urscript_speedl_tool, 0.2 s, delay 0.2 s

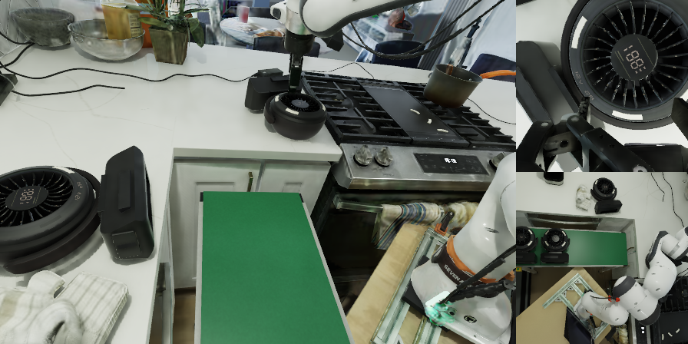R 151 312 806, 11 96 26, -6 27 -96, 79. Camera 486, 10 63 77, 99 -15 0

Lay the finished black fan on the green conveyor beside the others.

speedl(in_tool([0.006, -0.147, 0.017, -0.25, -0.18, -0.66]), a=5)
rq_move(0)
